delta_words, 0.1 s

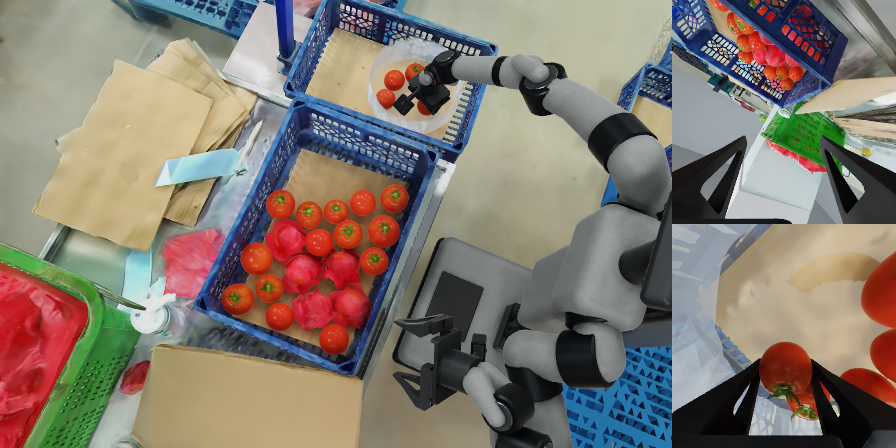R 257 1388 707, 12 99 -9, -59 14 80, 57. L 104 897 21, -72 63 30, -1 43 -90, 89. Camera 1448, 0 97 25, 100 0 0

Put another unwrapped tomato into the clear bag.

R right 0 tipaway 0 close 1
